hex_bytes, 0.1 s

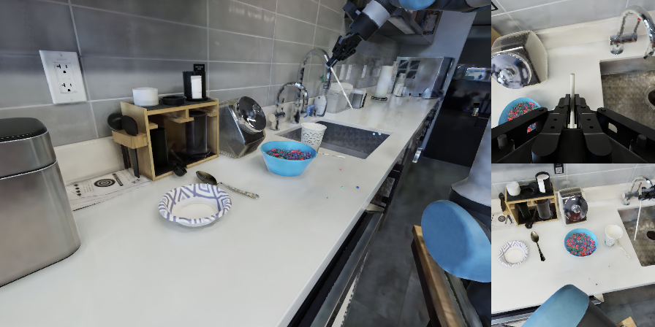R 296 2 889, -53 82 23, 64 21 74, 4. Camera 476, 2 41 91, 100 -5 0

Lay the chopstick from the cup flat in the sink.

7F19948D67DC789955FE9
